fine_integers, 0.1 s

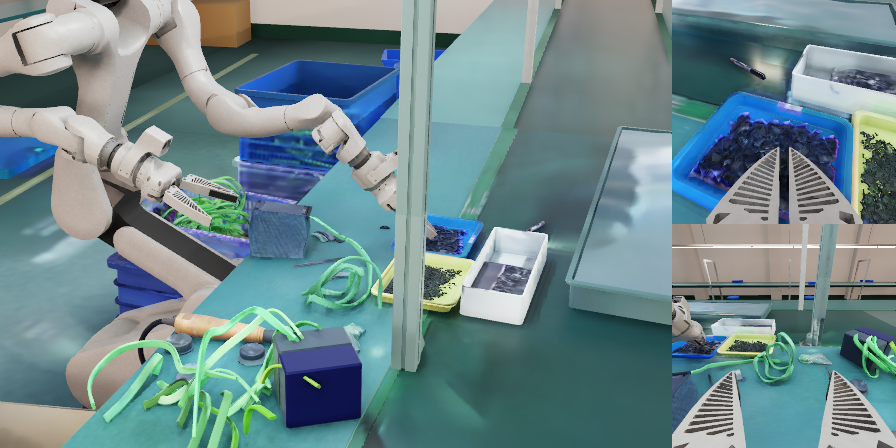R 356 -263 196, 93 0 -37, 0 -100 0, 119. L 726 101 42, 65 19 -74, 27 -96 -1, 9. Camera 1036 -1714 820, -27 88 -38, 96 29 0
35572,-26270,19557,25958,-55,17632,11892,72588,10067,4159,-28071,-3883,-10880,864

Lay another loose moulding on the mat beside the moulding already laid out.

35572,-26271,19557,25958,-55,17632,11892,70033,14425,6178,-29283,-2057,-9784,229
